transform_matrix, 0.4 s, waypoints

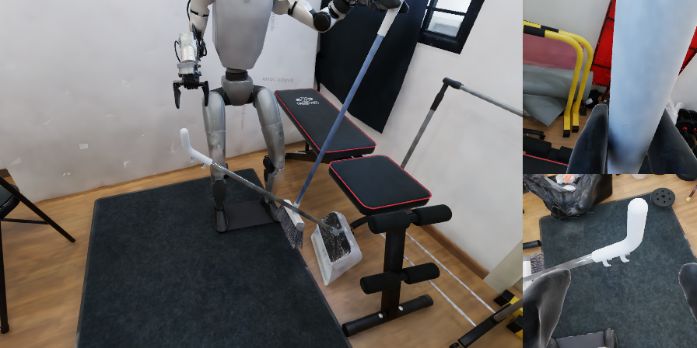R 283 -237 782, 74 -9 -67, -17 -98 -6, 79. L 427 323 1067, 99 5 -13, 9 -95 30, 26. Camera 1138 -258 1160, -75 23 -62, 27 96 3
right matrix: 0.655 -0.171 0.736 0.283 -0.158 -0.983 -0.087 -0.237 0.739 -0.059 -0.671 0.782; gripper: 0.079
left matrix: 0.110 0.088 0.990 0.427 0.309 -0.950 0.050 0.323 0.945 0.300 -0.131 1.067; gripper: 0.026

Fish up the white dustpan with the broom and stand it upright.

right matrix: 0.656 -0.171 0.736 0.283 -0.158 -0.984 -0.088 -0.237 0.738 -0.059 -0.672 0.782; gripper: 0.078
left matrix: 0.124 0.100 0.987 0.428 0.305 -0.951 0.058 0.331 0.944 0.294 -0.148 1.066; gripper: 0.000
